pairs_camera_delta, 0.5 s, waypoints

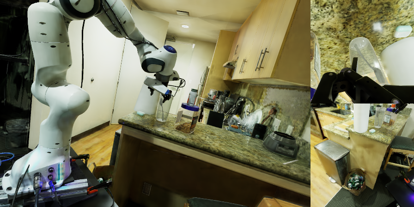R 15 -30 1039, -16 67 73, -81 -51 29, 88. Camera 341, 22 -96 -19

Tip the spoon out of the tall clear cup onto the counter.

position x=+21 y=+67 z=+44 rotation rx=+25.6 ry=+2.5 rz=-15.8
